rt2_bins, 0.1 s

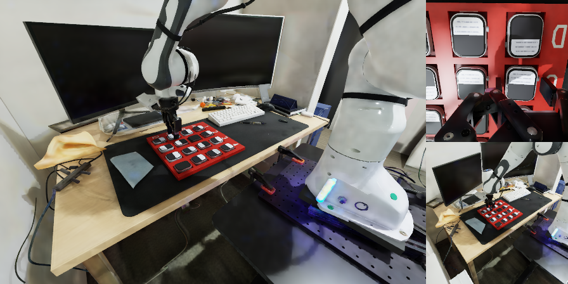R 564 160 27, 0 0 -100, 99 -13 0, 56. Camera -3 475 368, 61 -60 -52, -70 -72 1

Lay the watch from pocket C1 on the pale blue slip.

0 127 128 128 128 128 128 100
